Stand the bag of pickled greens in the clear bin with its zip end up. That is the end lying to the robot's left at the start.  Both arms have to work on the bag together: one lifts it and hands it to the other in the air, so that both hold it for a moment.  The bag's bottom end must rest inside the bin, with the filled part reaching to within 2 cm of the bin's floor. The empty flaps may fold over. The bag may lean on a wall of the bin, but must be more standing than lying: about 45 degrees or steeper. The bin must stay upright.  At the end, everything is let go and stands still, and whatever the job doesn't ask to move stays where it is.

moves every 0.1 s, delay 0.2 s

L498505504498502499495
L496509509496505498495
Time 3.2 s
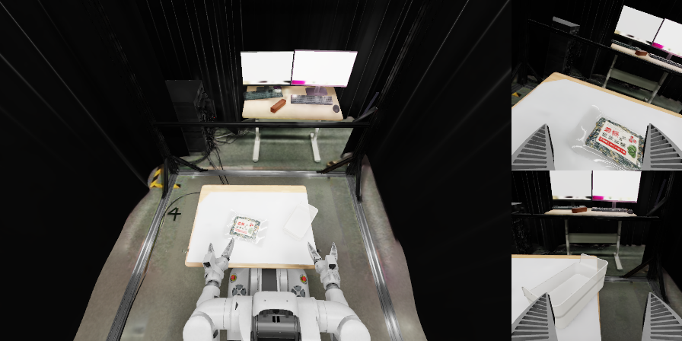C551 R583786357507537593600497494119e552743197 L450784361502537593595470510119e460743199

L497512517494509497487e467550531
L497514523493511496490e453560546
L497515524492512497487
L496513524493511497492
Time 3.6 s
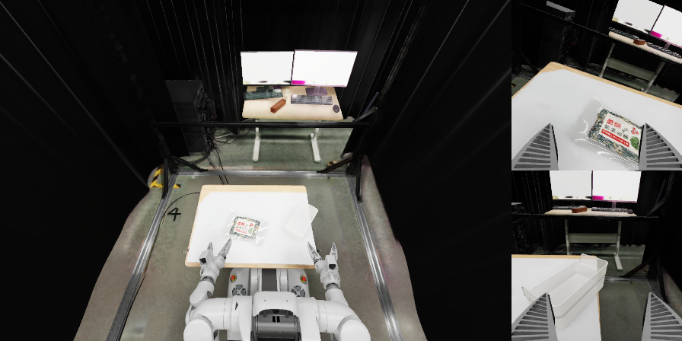C551 R583786357507537593600497494119e552743197 L447790364510544589595468505106e453754207

L497511523494510497488e453531552
L496511521494510497493e450517546
L491516519493510498488
L491517520492511498491
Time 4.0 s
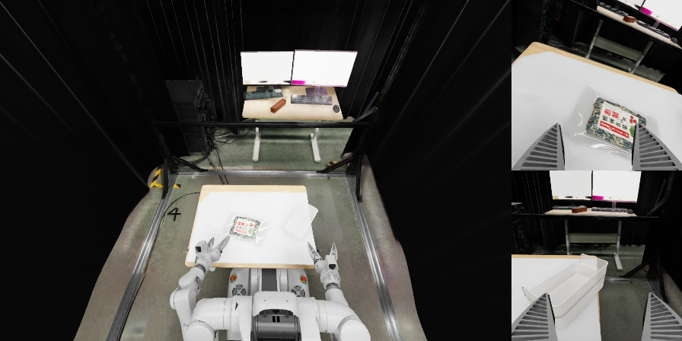C551 R583786357507537593600497494119e552743197 L446796371525553581593463495090e435770227

L487521523490513498482e422473544
L483525527488514498487
L481525530488515497481
L483524530488516496488e437439567
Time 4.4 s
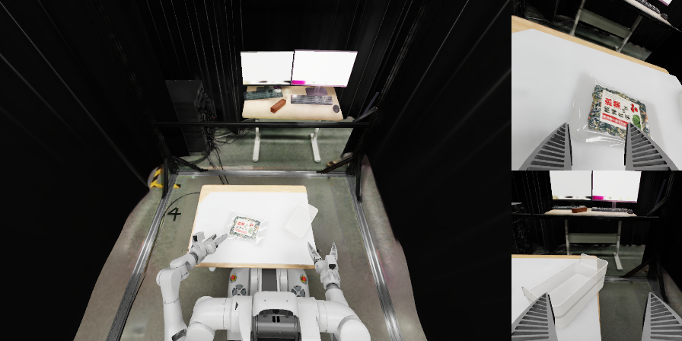C551 R583786357507537593600497494119e552743197 L444805379541561568589457485068e411765245

L479516525492510499489e454443551
L479506519496505501500
L492501509498503501500
L494498506
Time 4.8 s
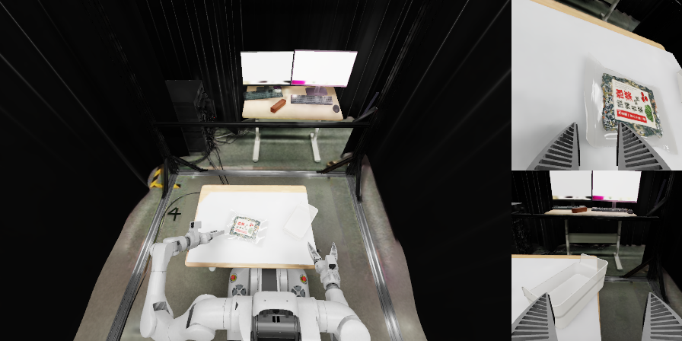C551 R583786357507537593600497494119e552743197 L440814388555567549583450476049e391748267

L498499502
L499502500
L499502499
L498502499
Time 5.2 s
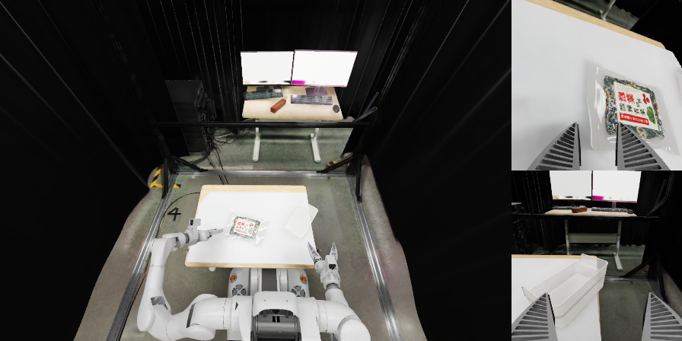C551 R583786357507537593600497494119e552743197 L439814390555568548583450475047e389744271

L498501499
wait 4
L505504511
L511508522
L514507533
L515505539502498499500e501497531
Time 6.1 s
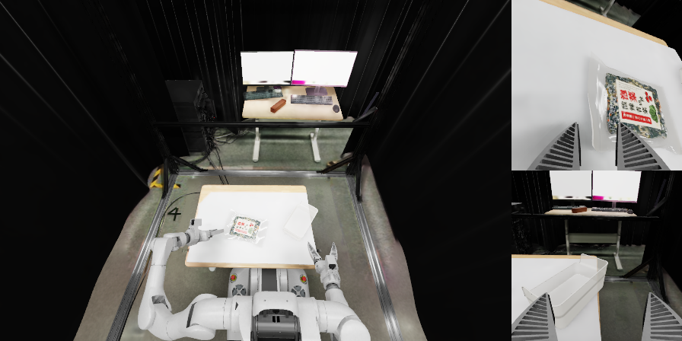C551 R583786357507537593600497494119e552743197 L440816391555569547583451475047e389745274

L514505537502498499495e501494529
L509503533503499500495
L510501526
L509501521
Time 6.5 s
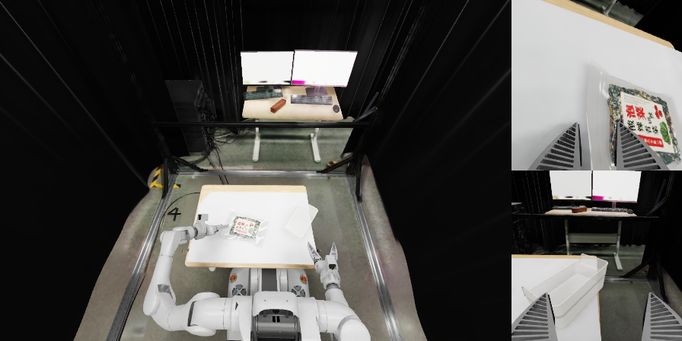C551 R583786357507537593600497494119e552743197 L446822402554569547584450476044e391745285

L509500512501500499492
L509498506501500499492e499495504
L508500502501500500478e497494501
L505500501501499500482
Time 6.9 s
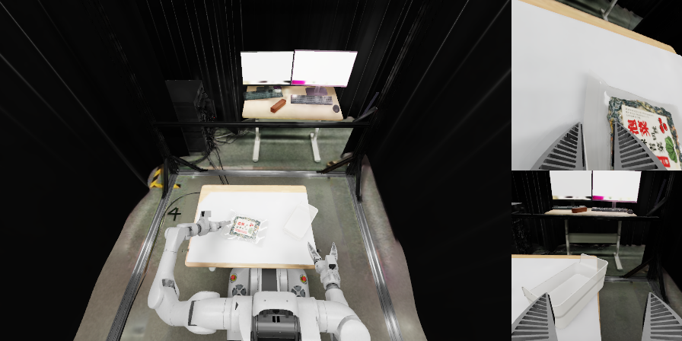C551 R583786357507537593600497494119e552743197 L450823408555569548583450476036e393746290

L505498500500500499476
L505494501500500498485
L501496501500500500491
L498501499500500501495e498495500
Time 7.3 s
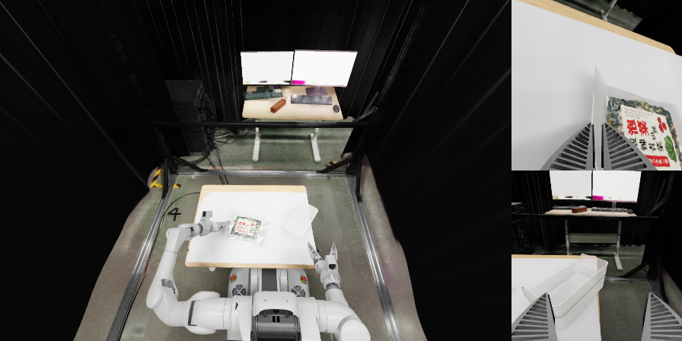C551 R583786357507537593600497494119e552743197 L452823408555568548583450476007e392745290

L498503499e498495500
L498504500
L498503500
L498503499
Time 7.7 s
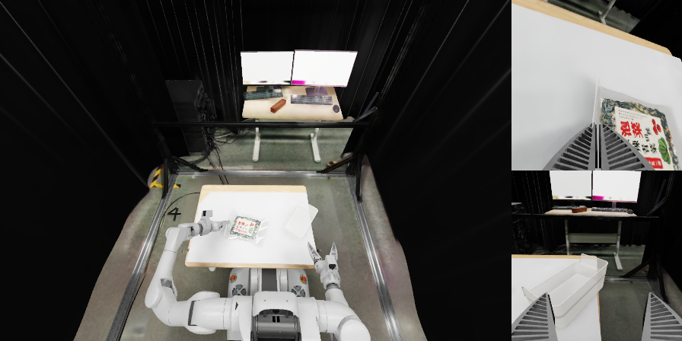C551 R583786357507537593600497494119e552743197 L452822408555568549583450475003e391744290

L498503499
L499503500
L499503500
L498503499
L498504499
L499503499
L499503499
L500493500
L502482500
L511463499499500498497
L519451498499500496497
R495499502e508500498 L525447496500500495497e494485501
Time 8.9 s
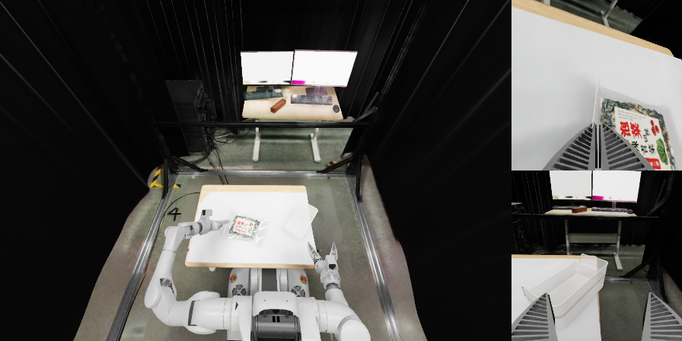C551 R583786357507537593600497494119e553743197 L451817408554569548584451476003e391743290

R490497505e509501499 L528448495500500495497e492479501
R477494511502499500492 L527450497499498496497
R470490516504499498492 L531450499499498494497
R463488520504499498489 L536450502500497492497e495481504
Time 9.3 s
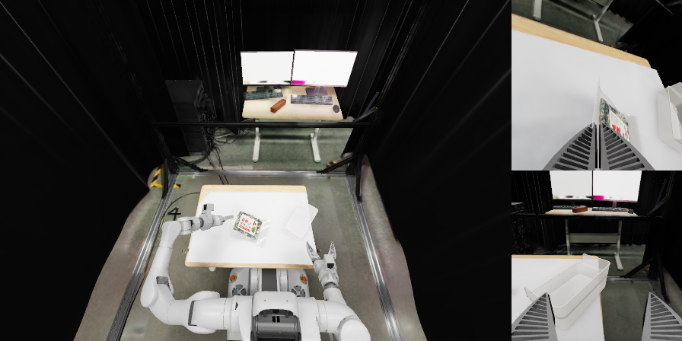C551 R580786358507537593600497494117e555744197 L461798405558566547580445478003e389738290

R458488523504499498493 L539453504500496492497e495481505
R457486524505499498489 L540457508500495492497
R457486524505499497493 L544458510499495490497
R457486525505499497489 L546462514499494489497
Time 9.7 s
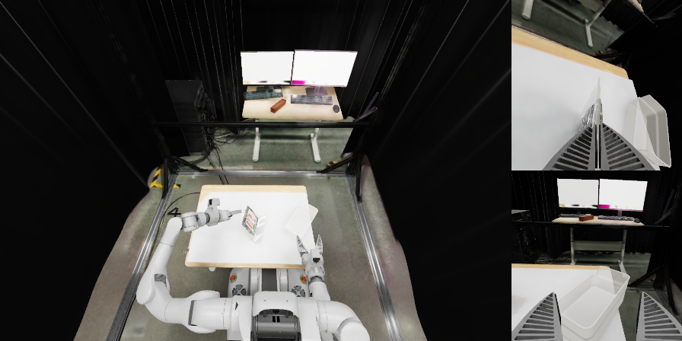C551 R564781366506532595600496495102e556750200 L475780405562561549575437483003e388733292

R457486525505499497492 L547464518500494489497
R457486525505500498488 L547468520500494489497
R458486526505500498493e478523530 L546470522500494489497
R476490517503500498489e489516521 L529479514501496493497e508508515
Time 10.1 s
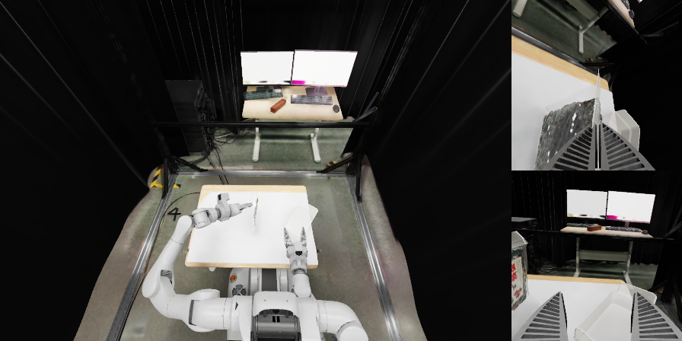C551 R546777376506526596600493496086e555761209 L492769410565555552568428491003e391736298

R476490516503500499493 L525483513501496494497e507504513
R482494511e499513517 L514491510501497496497e504502508
R493497506e506511513 L507491505e503502505
Re511509508 L502495502e501500502
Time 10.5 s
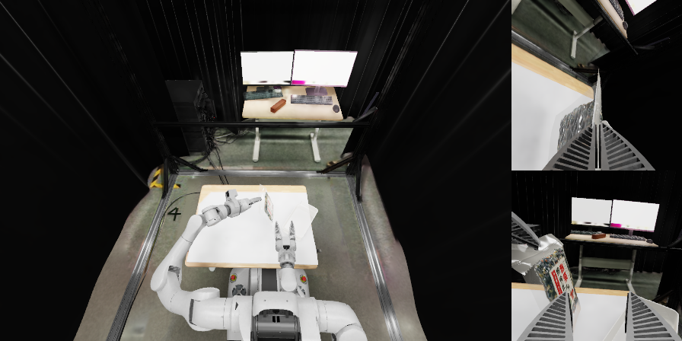C551 R535773383506522597600491496073e552767218 L504763415567549556562422495003e394740304

R498499500e512508508 L502496501e501500502
R480493509502499499500 L515493509500498497497
R480493510502499499495e497512519 L515493508500498497497e507505510
R493497506501501499495e504510515 L508492504e503501505
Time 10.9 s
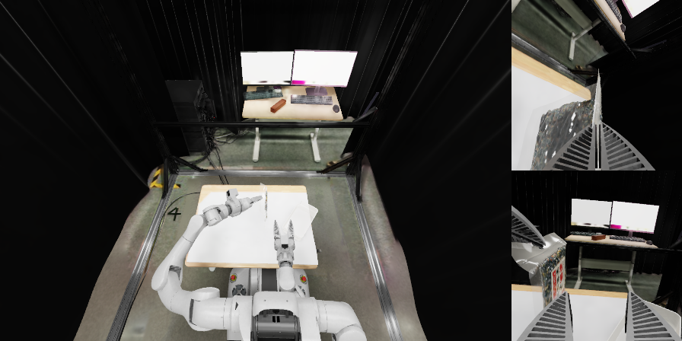C551 R532772384506521598599491496073e554771222 L505762416567548557561421495003e395740305

R486496508501500499500 L508494506500498497497
R485498507e501509516 L508496505e503501505
R495498504e506508513 L505496503e501499504
R486497507501500500500 L509494506500499498497
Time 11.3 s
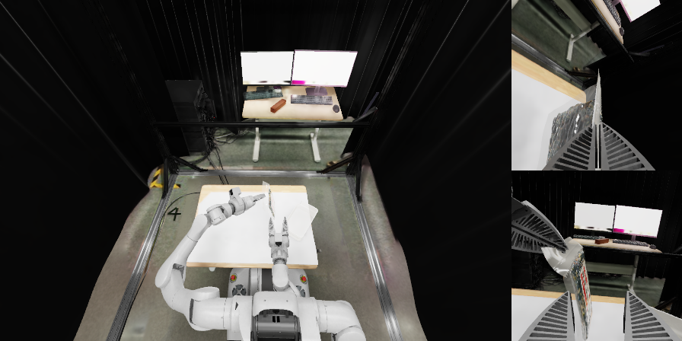C551 R527770387506519598599490496068e553774228 L509761418567546558559419497003e397742307

R481495509 L511494506
R489497506e500507514 L506495505e502499505
R496498504501501499500 L504496505501498499497
R495500502 L502497504
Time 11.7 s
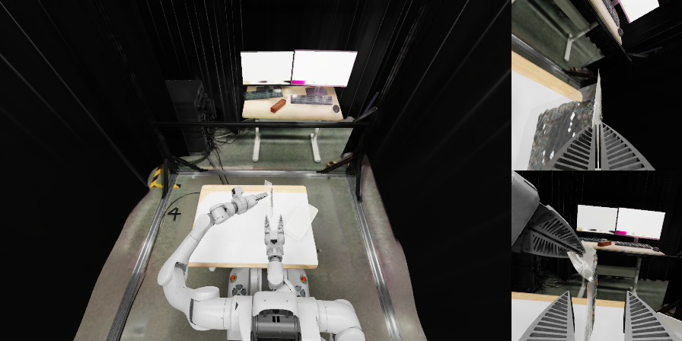C551 R522769390505518598599490496068e552777233 L513760419567545559557418498003e399743310

R497500501 L502498501e499497501
L501500500e498496500
L500498500
L501497500
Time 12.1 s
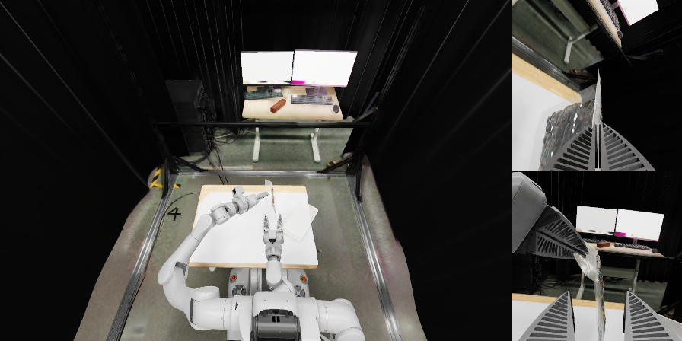C551 R521769391506517598599489496068e553778235 L513760420566545560557418498003e399742310

L502497500
L502498500
L502499499
hold
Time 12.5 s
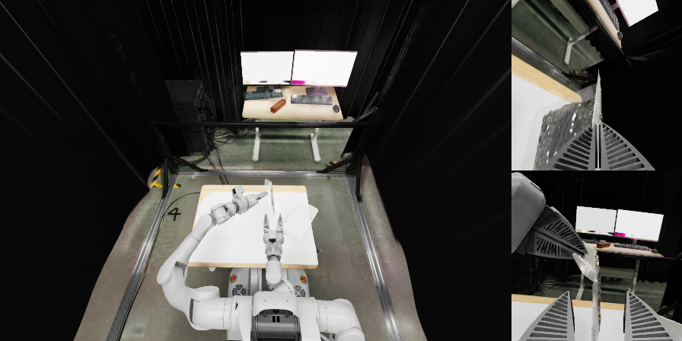C551 R521768391506517598599489496068e553778235 L513759420566544560557418498003e399742310

hold
R500503511500500500495
R500504522500500500495
R500505531500500500492
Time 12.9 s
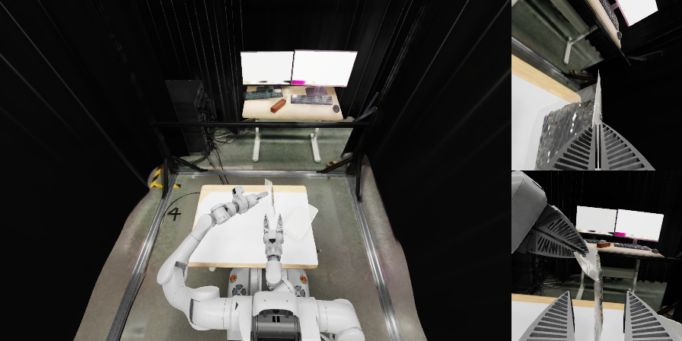C551 R520769391506517598599489496067e553778237 L513759420566544560557418498003e399742310

R500505534500500500495
R500505533500500500488
R500504531500500500491
R500503525501500500491
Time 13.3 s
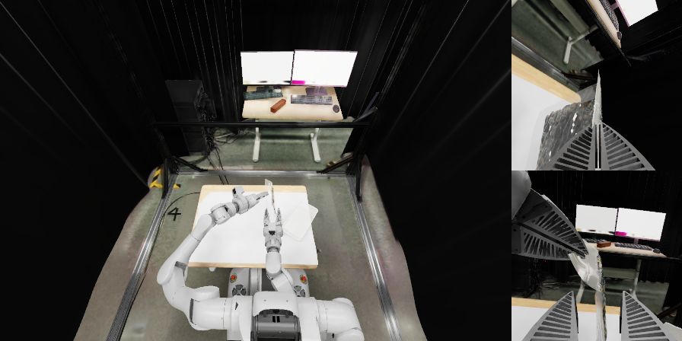C551 R521771403506517598599489496055e549780245 L513759420566544560557418498003e399742310

R500502520501500500495
R500501511500499500460
R501499505500500500460
R502500502500500500477
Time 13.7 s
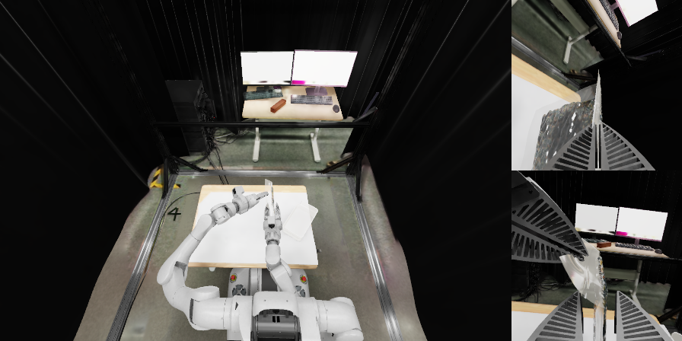C551 R521772411506517598599489496033e547781252 L513759420567544560557418498003e399742310

R500500501500500500490
R499500501500499500490
R499500501500499500490
hold
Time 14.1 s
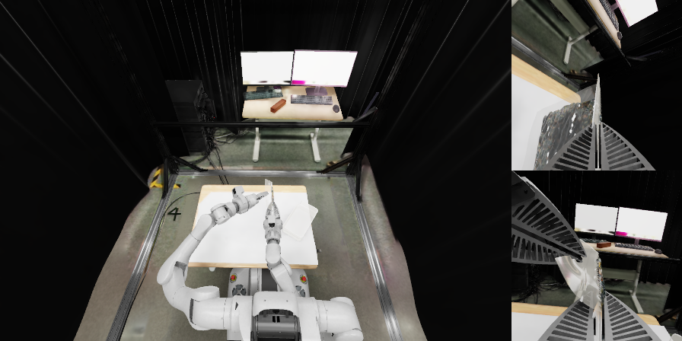C551 R522772412506517598599489496010e547782253 L513759420566544560556417498003e399742310

hold
hold
hold
L500500499500501500533
L499500499500501500533
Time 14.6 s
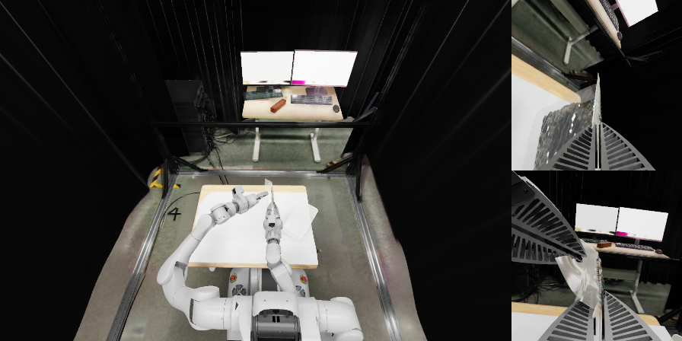C551 R521772412506517598599489496010e547782253 L513759421566544560556417498003e399742310

L491496499500500500527
R502500500 L484491498500499500508
R505496500501504502491 L474491495500501501510e483477487
R508492500501508503491 L467492494499503501508e481471484
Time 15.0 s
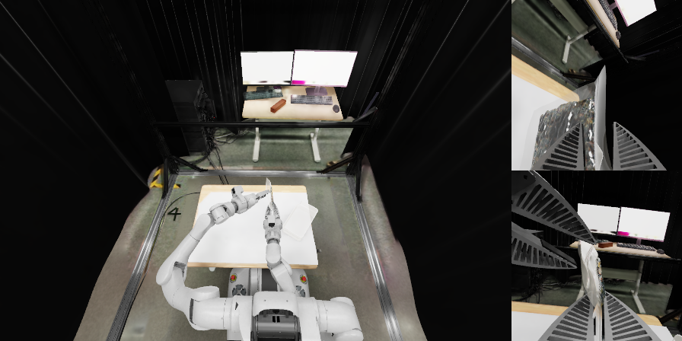C551 R521772412505517598599489497009e547782253 L512757420567544560556417498036e397740309

R505495499501506502491e494498502 L472497499e488481489
R501498499e505503505 L488501501e496494495
R506492499501507503491 L483499498500501501500
R505492499501506502491e495499505 L483498499e494490492
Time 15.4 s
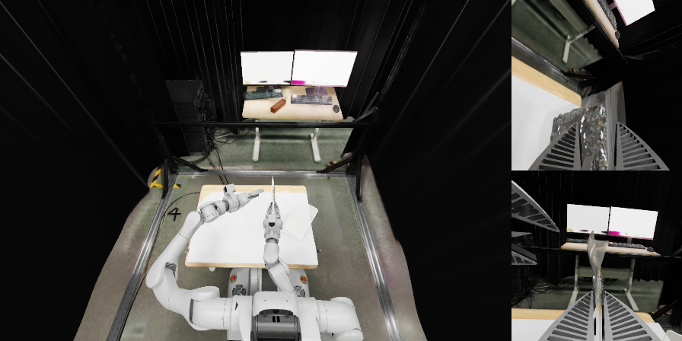C551 R523771412511517598599491490009e544781254 L503754418569544558556417497045e392733305

R500495500501502501491e504502506 L489502500e497495496
R506492499502507503491 L483499497500502500500
R506492499502507503491e494498505 L483498498e495491493
R500495499501503501491e502502507 L488503501e497494497
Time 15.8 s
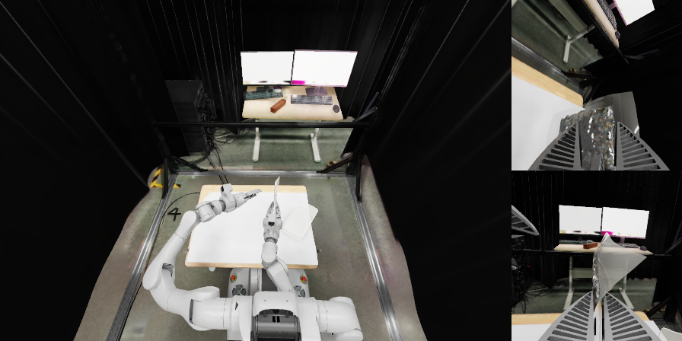C551 R526769411518516597598494483009e544781256 L499752418570544557556417495045e391730303

R509494499501507502491 L483502499499502501500
R509495499501507502491e494498505 L484501499e497493497
R502496499501503502491e501501506 L489500501e498496498
R508494498501507503491 L484499499500502500500
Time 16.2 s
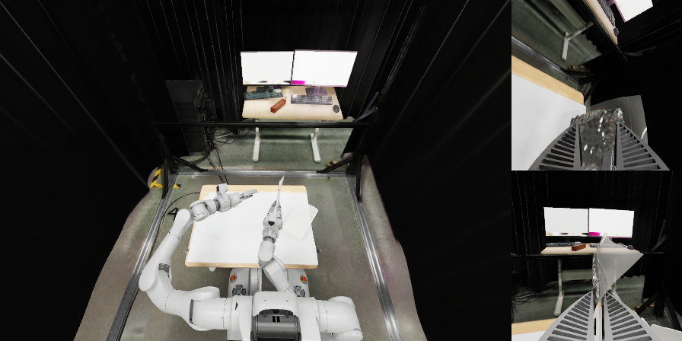C551 R529767411526516595597497474009e543781258 L493752417571544555556417494045e389728301

R509494498502507503491e495498506 L484499499e498494497
R515494497502511505491 L484501501500501500500
R512497498501509503491e494498507 L492500500e499498499
R505497499501504501491 L494501501
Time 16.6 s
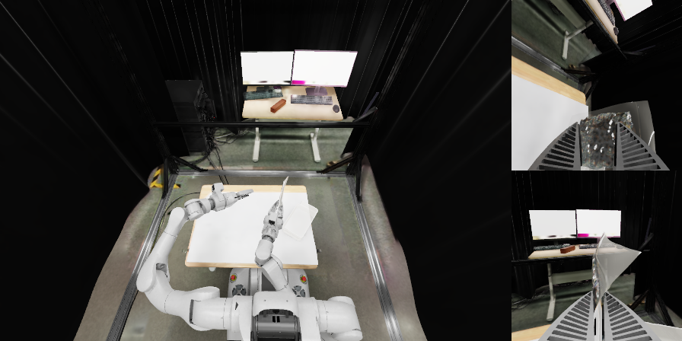C551 R533766410534516593594501465009e541780260 L488752417572544553556417493045e388726300

R499498500 L497501500
R498499500 L498501500
R498499500 L498501501
R498499499
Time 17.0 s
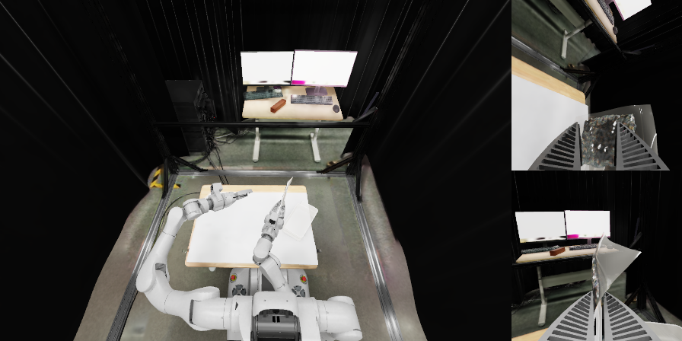C551 R535765410539515591592503460009e540780262 L487752417573544553555417493045e388725300

hold
hold
hold
hold
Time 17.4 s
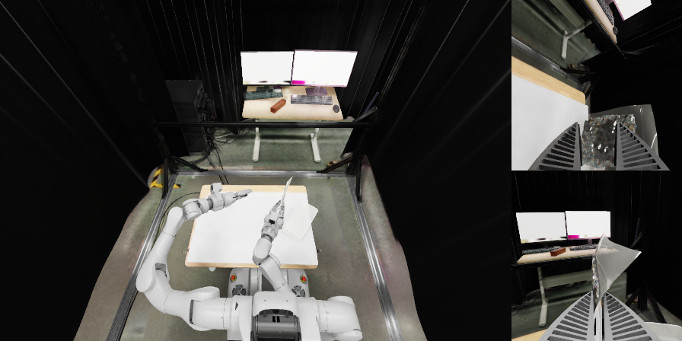C551 R535765410539515591592503460009e540780262 L487752417573544553555417493045e388725300

R509500498500500502491
R518500497501500504491
R533501494501501506491
R541501491502501508491e510501476
R544501486502502508491e510499471
R542504482502502508491
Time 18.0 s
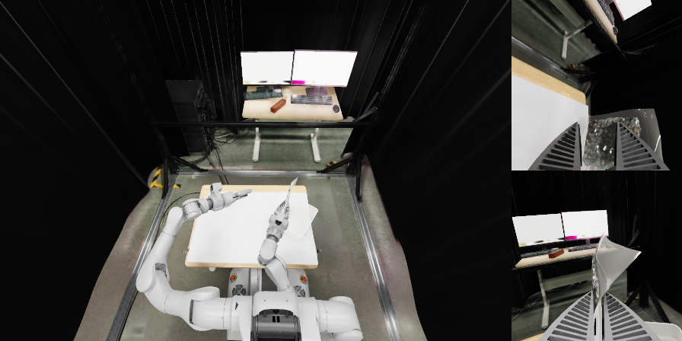C551 R543764408538516591591510460009e543781258 L487752417573544553555417493045e388725300

R538505480502503507491
R536505478502503506491
R526505483502502505491e503493473
R518504488501501503491e500493480
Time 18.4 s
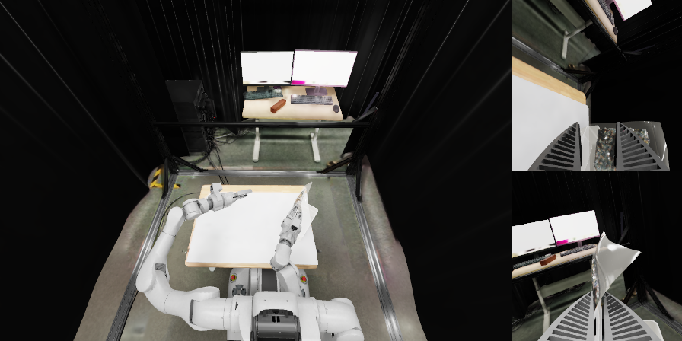C551 R559765401540517590588522457009e546780247 L487752417573544553555417493045e388725300

R510502494
R506500498
R503500500
R503500500
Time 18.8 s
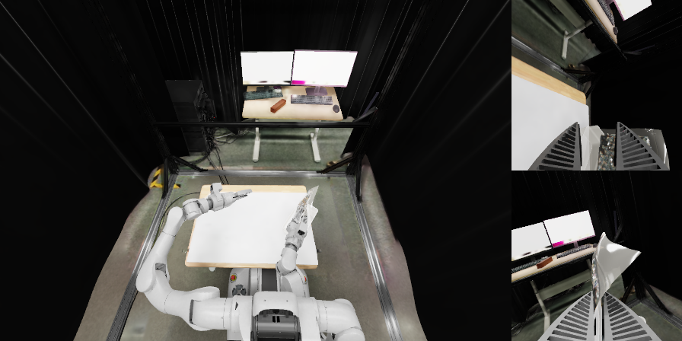C551 R564766397540517590586526456009e547778241 L487752417573544553555417493045e388725300

R503499500
R503499500
hold
hold
hold
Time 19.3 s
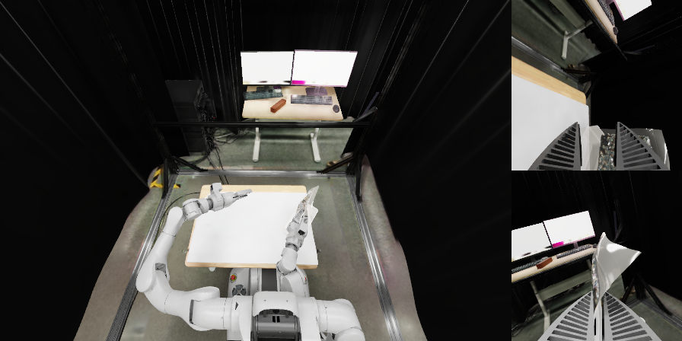C551 R565766397540517590586526456009e547778240 L487752417573544553555417493045e388725300

hold
R504510497501502501491
R508520494501503502491
R512532491501504503491e499492481
R514538490501504504491e499492481
R514540489500504502491
R512537489499504499491
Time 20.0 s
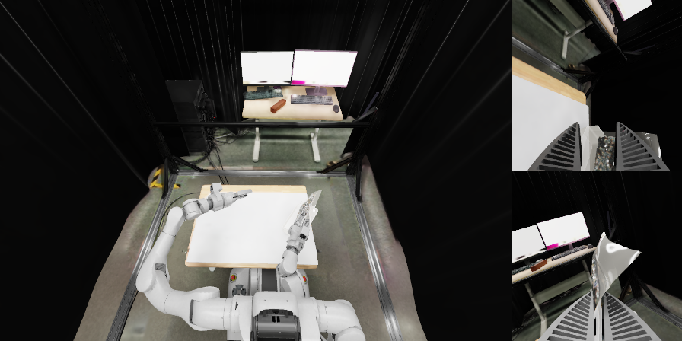C551 R569774395544516588583529453009e548777236 L487752417573544553555417493045e388725300

R510532489497503495491
R511526489495504492491
R508522492494504491491
R503519495494503491491
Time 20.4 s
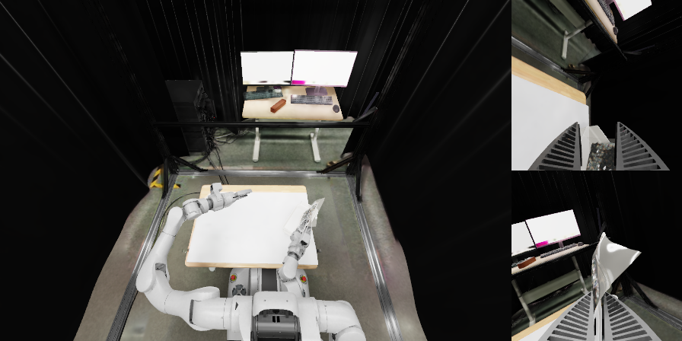C551 R574786391549516586582526448009e549776233 L487752417573544553555417493045e388725300

R499513499496501494491
R497508501498501497491
R498503501
R498501501
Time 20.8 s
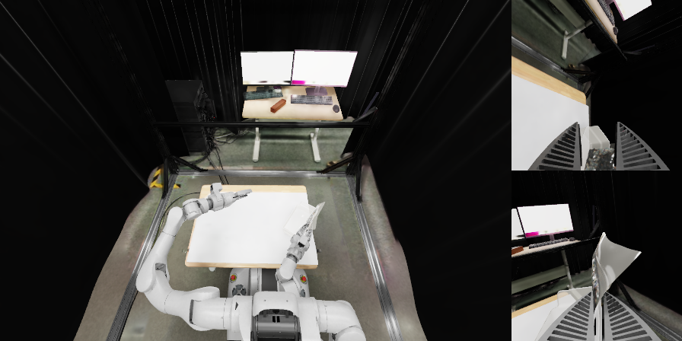C551 R576793389554517583582514444009e549776233 L487752417573544553555417493045e388725300

R498500500
R498500500
R498500500
R498499500
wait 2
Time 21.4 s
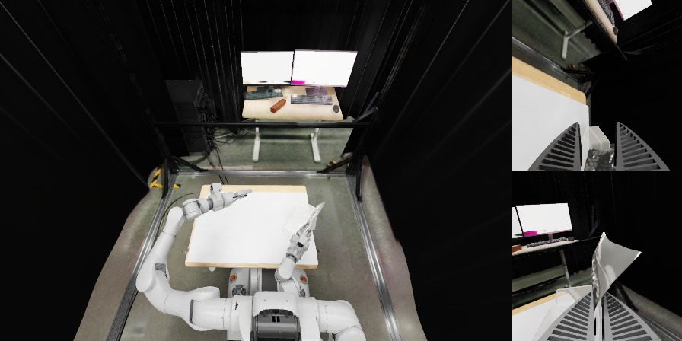C551 R576794389554517582582513444009e548776234 L487752417573544553555417493045e388725300

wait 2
R500500500500500500527
R500500500500500500527
R500500500500500500520
hold
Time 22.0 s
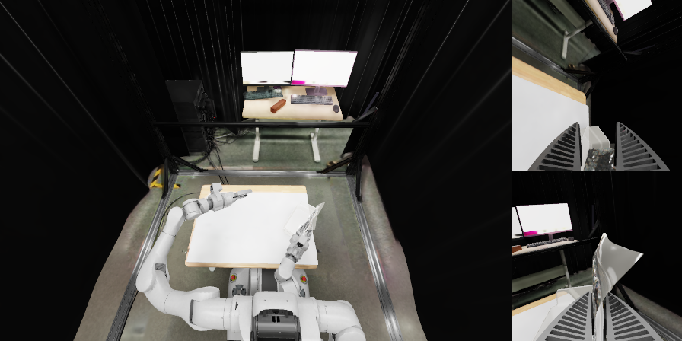C551 R575794389554517582581513444024e548776234 L487752417573544553555417493045e388725300

hold
hold
hold
R494499492500498500500
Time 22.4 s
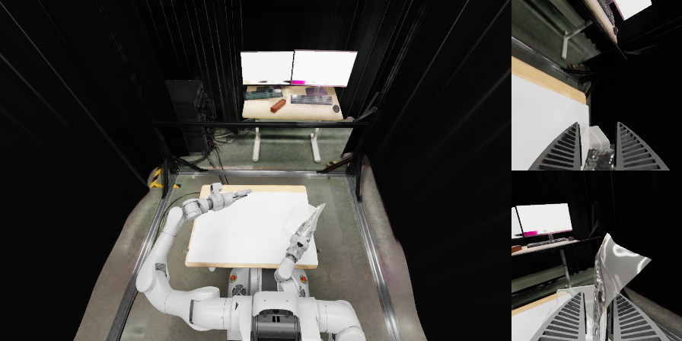C551 R575794389554517582581513444034e549776233 L487752417573544553555417493045e388725300

R489497484500495500500
R484495471500491500500
R480494463500488500500
R479495460499486500500e519465446
R480496460499485500500e521461448
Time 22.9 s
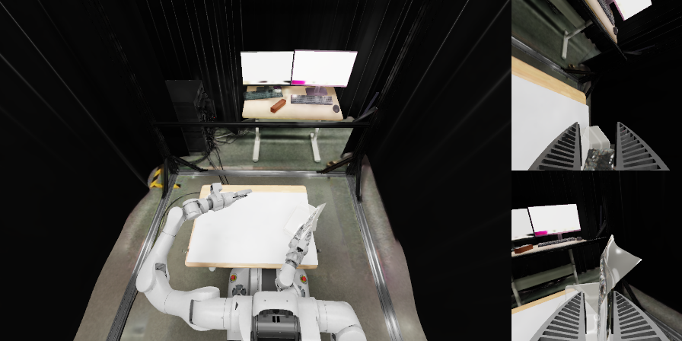C551 R570791382547517587586513451034e553772225 L487752417573544553555417493045e388725300

R490499468499489500500
R494500479499492499500
R497501490499496500500
R499502496
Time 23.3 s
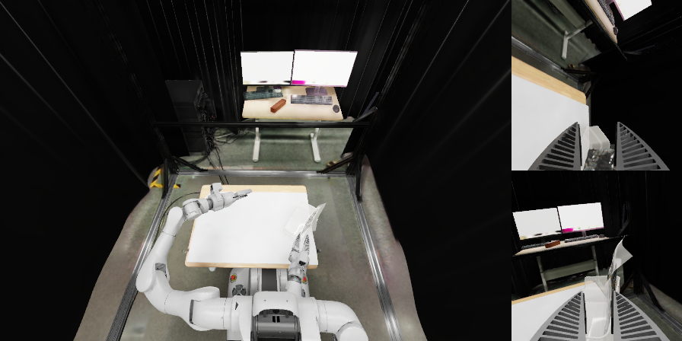C551 R563789369532516593593513466034e560761208 L487752417573544553555417493045e388725300

R501501499
hold
hold
hold
hold
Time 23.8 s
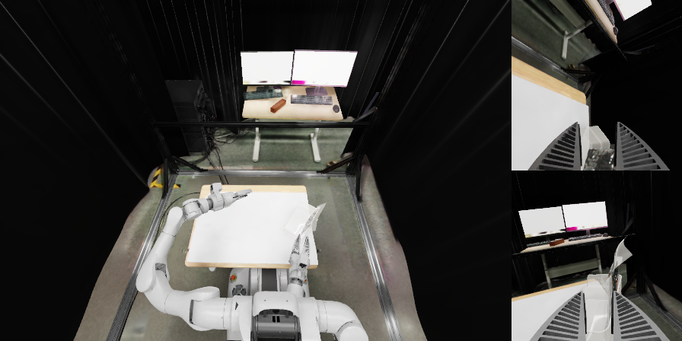C551 R562789368530517594594512468034e563759206 L487752417573544553555417493045e388725300

hold
hold
hold
hold
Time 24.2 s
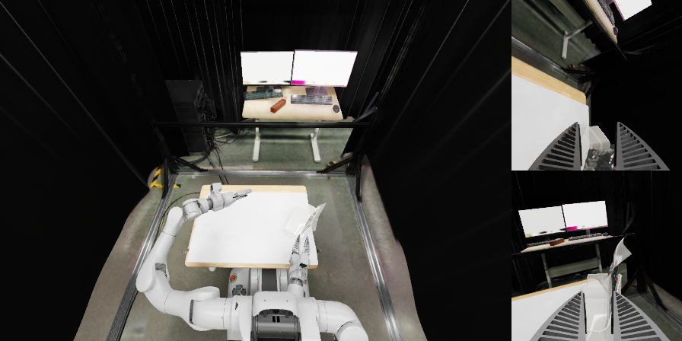C551 R562789368529517594594513468034e563759206 L487752417573544553555417493045e388725300

hold
hold
hold
hold
